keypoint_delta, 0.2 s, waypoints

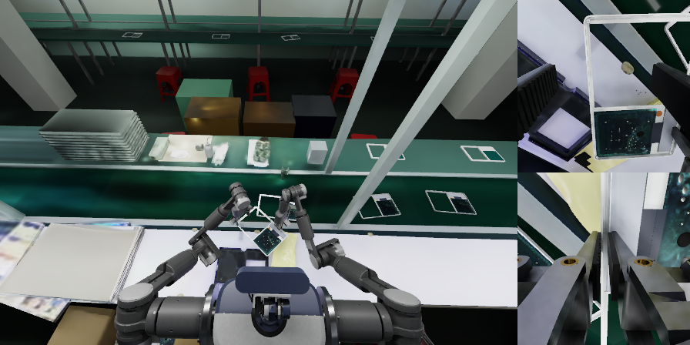R 131 1153 537, 0 100 0, -72 0 -69, 6. L -80 1077 544, 4 100 6, 74 -7 67, 74. Camera 1263, 1 77 63, 100 -1 0

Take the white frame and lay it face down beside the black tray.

R500500500496500496504500504 L529510476499502498494497490
